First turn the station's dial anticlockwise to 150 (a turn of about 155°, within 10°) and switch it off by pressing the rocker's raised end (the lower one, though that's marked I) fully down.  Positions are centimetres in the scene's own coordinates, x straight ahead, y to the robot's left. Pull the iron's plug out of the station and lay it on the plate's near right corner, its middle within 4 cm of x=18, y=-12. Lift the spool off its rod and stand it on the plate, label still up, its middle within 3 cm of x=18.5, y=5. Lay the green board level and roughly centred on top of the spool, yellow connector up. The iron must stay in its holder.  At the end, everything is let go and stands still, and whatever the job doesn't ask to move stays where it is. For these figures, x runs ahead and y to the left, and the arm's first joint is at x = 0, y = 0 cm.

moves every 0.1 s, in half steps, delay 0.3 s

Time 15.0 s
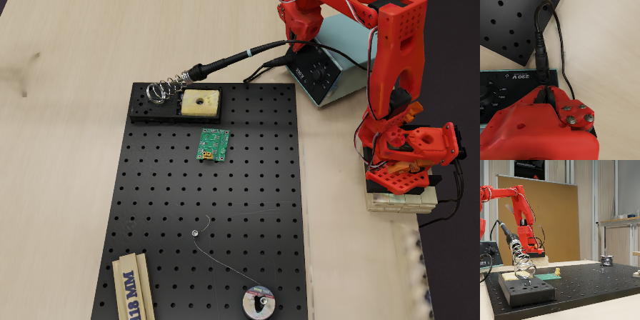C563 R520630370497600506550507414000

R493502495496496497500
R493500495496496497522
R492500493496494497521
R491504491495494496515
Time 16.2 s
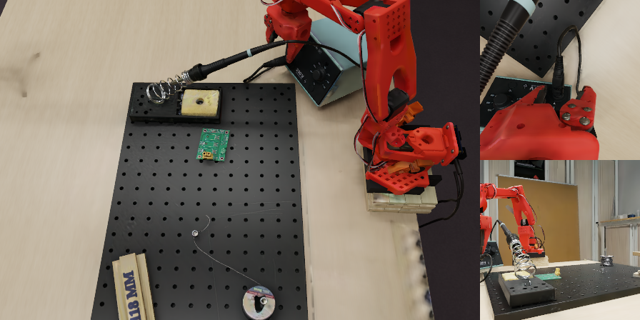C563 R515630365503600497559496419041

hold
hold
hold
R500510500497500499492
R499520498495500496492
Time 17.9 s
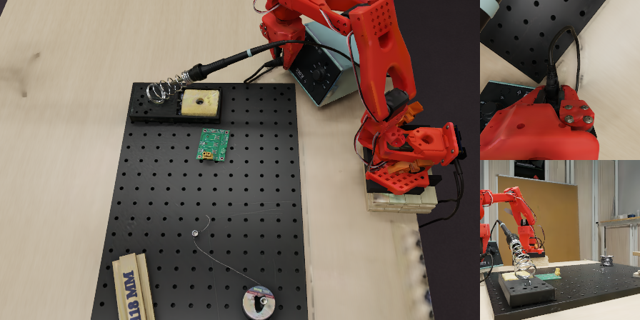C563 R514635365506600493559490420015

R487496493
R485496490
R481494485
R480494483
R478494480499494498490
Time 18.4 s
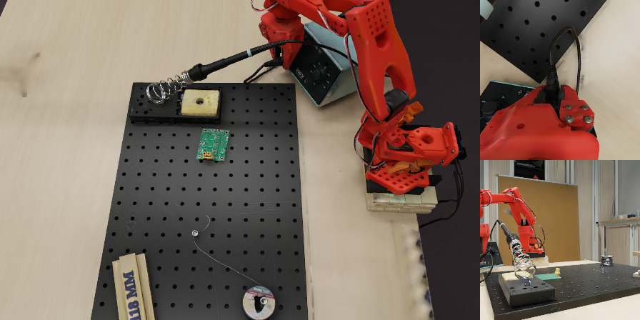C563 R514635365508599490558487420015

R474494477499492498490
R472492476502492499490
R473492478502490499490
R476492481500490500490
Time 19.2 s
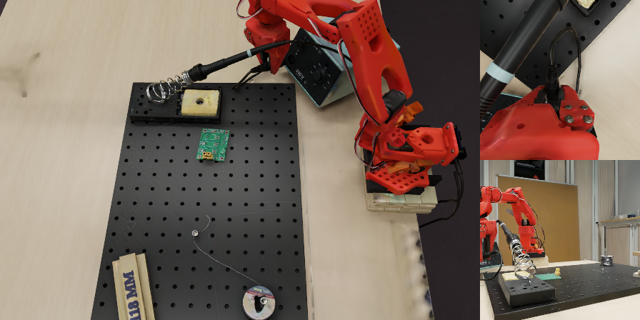C563 R508633361509599491562487423015

hold
hold
R504504498498514496490
R507508496498528492490
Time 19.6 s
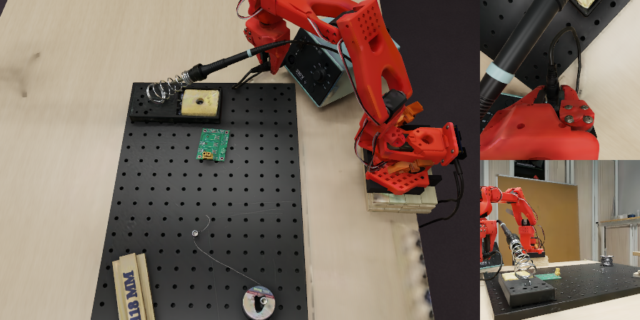C563 R509633361509599491562487422015

R505512493497532490490
R505512493496530488490
R503512494498530488490
R503514492498530488490
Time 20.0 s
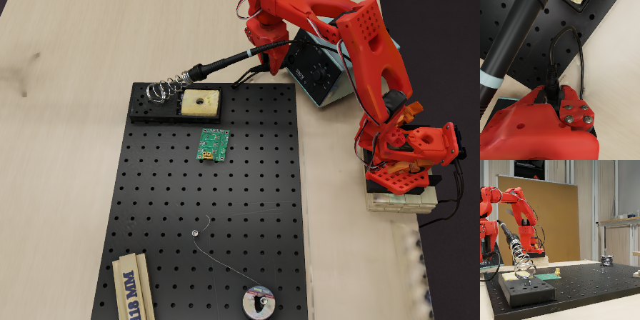C563 R510634361511599489547485413015

R504518486498528488490
R505518484497524486490
R501512488498514492490
R500514487498508492490
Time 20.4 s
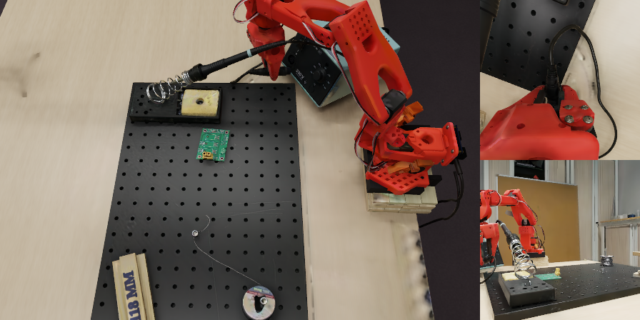C563 R511637360516598485524481405015

R501512484497508490490
R501514484497508490490
R502516483497508490490
R502514483495504491490
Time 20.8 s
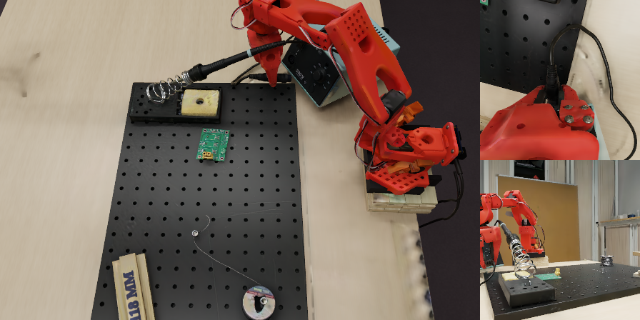C563 R511638359518597483514480403015

R501510488496500493514
R500508491497498495512
R503508492495498496510
hold
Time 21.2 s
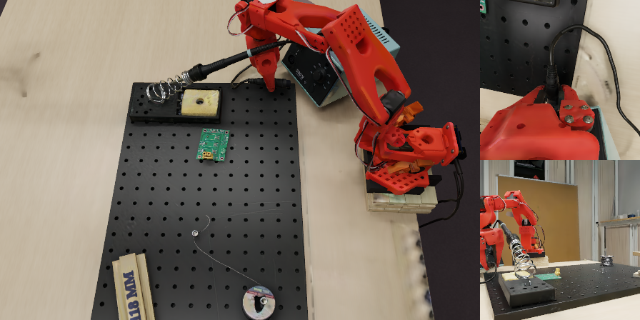C563 R511640357521596481507479402016

hold
hold
hold
hold
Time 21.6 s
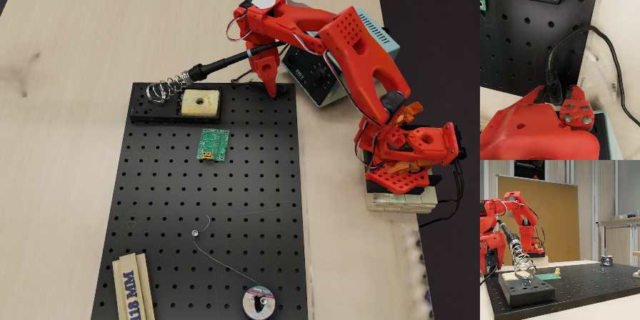C563 R511641356523595479507477403026

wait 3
R497478511506504508500
R492458523515506515500
R491450539521510523500
R495456546521514523500
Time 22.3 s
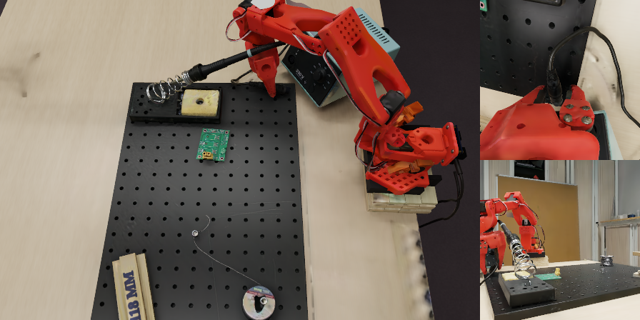C563 R511640356523595480508478403026

R496456552524516524500
R490458555527514526500
R487448543531510529500
R490440528531506529500
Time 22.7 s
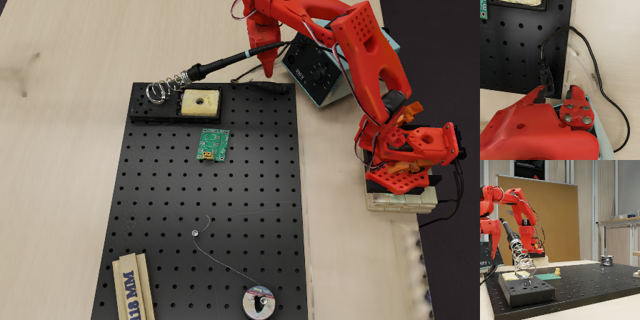C563 R509631362509599492504491400026

R492432506528502528500
R493430495527502526500
R485424481527500529500
R480422470525496530500
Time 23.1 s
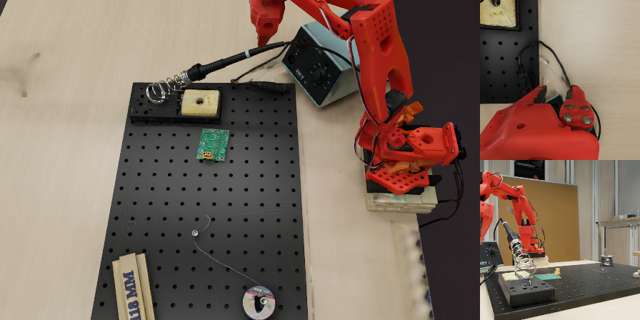C563 R505619368488598514500514401026

R469446453514488522509
R460472446505484513509
R458486441501480511506
R474490464501488506500
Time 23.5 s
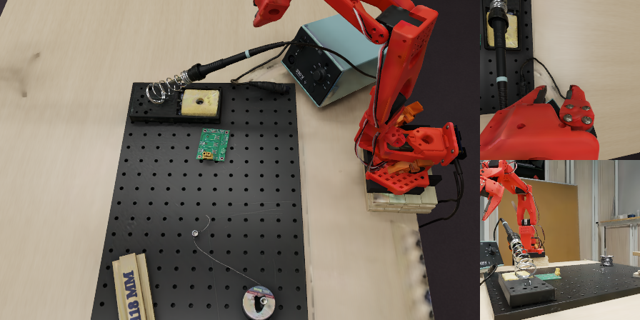C563 R501604363469590529498530405029

R477494460498488505512
R471496445497484506512
R464492435497480508509
R479496459497486504500
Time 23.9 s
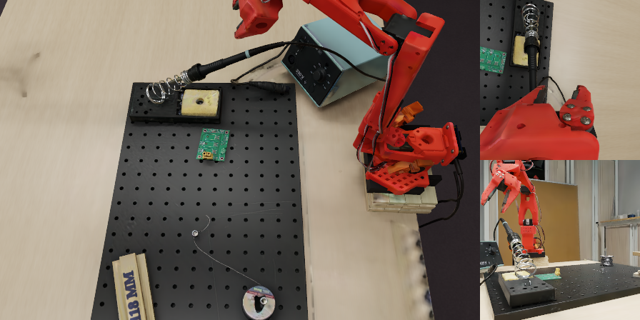C563 R495603354462589525506529405038

R490500455496488502507
R492502438495486503506
R492502425493482504500
R494502454496488502500
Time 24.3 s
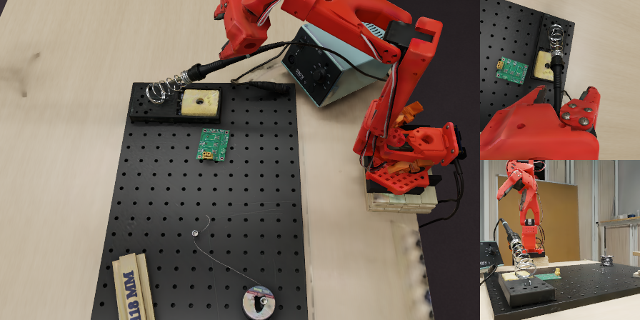C563 R490602343457588519516528405048

R498506454496488500505
R500510439493486499505
R498512427493480499500
R498508454496488500500
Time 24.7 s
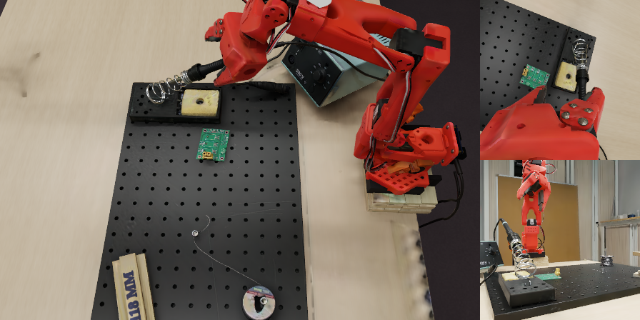C563 R488602332455589511525524406053

R500510453496488497505
R500514439494486497500
R500518428493482495500
R501514454497488495500
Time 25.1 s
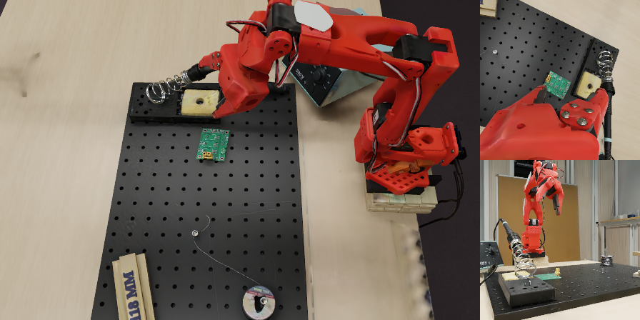C563 R488604320455589502535520409057

R501516454497488495500
R501520441494488494500
R500524428496484493500
R499514455498490496500
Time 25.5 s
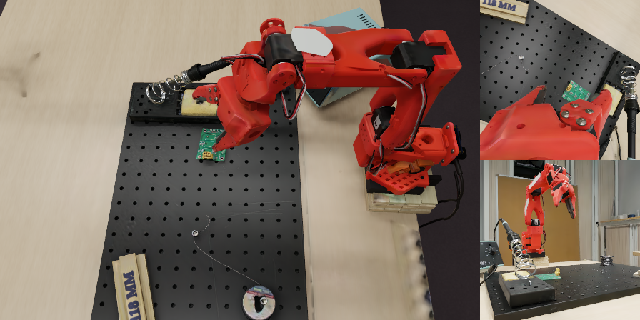C563 R488606308457590495544516412060

R499512455496490497500
R501516441497488495500
R500520428496486493500
R500512453498492496500
